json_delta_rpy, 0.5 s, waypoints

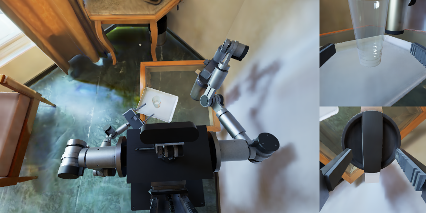R 457 -285 352, 10 -3 -99, 71 -69 9, 52. L 337 99 69, 58 -81 -6, -82 -58 0, 92. Camera -26 19 1281, 30 0 -95, -5 -100 -2

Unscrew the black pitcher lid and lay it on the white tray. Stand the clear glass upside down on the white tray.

{"right": {"position": {"x": 2.9, "y": 0.7, "z": -35.1}, "rotation": {"roll": 1.4, "pitch": 5.2, "yaw": 0.1}}, "left": {"position": {"x": 44.4, "y": -53.8, "z": -19.7}, "rotation": {"roll": -0.1, "pitch": -0.2, "yaw": -0.2}}}
